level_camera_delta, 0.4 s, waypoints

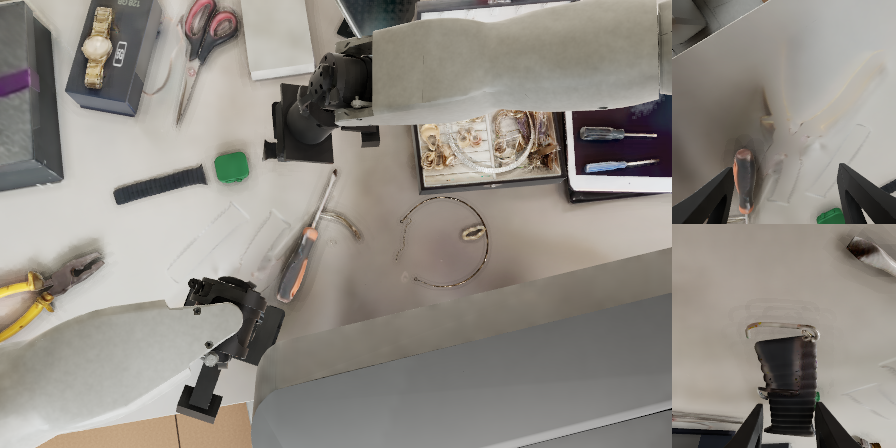R -72 940 298, -41 91 -6, 7 -4 -100, 30. L -126 864 48, -11 99 2, -94 -11 31, 63. Camera 992, 0 98 20, 100 0 0

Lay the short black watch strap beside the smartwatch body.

R486521501503493498470 L500500500500500500501
